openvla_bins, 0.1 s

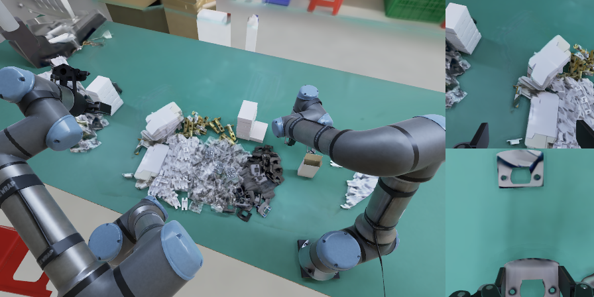R 339 -43 1202, 0 58 82, -24 79 -56, 57. L -426 -123 813, 5 4 100, 100 4 -5, 88. Camera 1057, -2 -53 -85

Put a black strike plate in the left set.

128 130 130 128 128 129 117 128 128 128 128 128 128 255
